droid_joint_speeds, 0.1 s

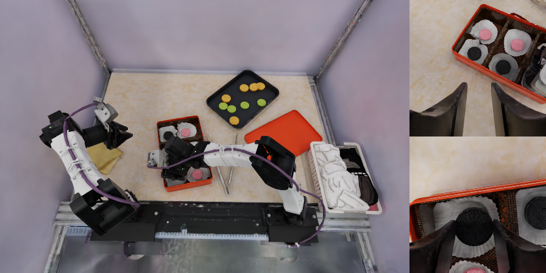R joints 68 120 83 -17 -15 -23, 158 169 47, -5 62 -78, 100 8 0, 45. L joints 39 68 65 -81 68 84, 236 313 253, 62 -69 -38, -75 -67 -1, 29. Camera -149 42 932, 48 0 -88, 2 -100 1

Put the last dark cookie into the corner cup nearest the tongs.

[0.01, -0.01, -0.02, -0.01, 0.00, 0.00, 0.59, 0.00, 0.00, 0.00, 0.00, 0.00, 0.00, 0.64]
